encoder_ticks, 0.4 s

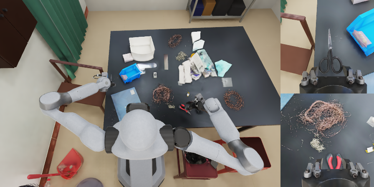R joints -142 23 96 120 44 -39 -44, 320 -383 84, 39 32 -86, 64 -77 0, 52. L joints -41 -34 91 -107 -137 21 -51, 544 250 76, 46 1 -89, 1 -100 -1, 64. Camera -142 -8 1231, 46 -1 -89, -4 -100 -1
433,2312,3144,3414,2550,1606,1549,52,1577,1666,3084,832,495,2291,1468,64

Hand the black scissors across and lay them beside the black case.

411,2308,3162,3417,2562,1610,1558,52,1573,1668,3082,828,492,2291,1466,23
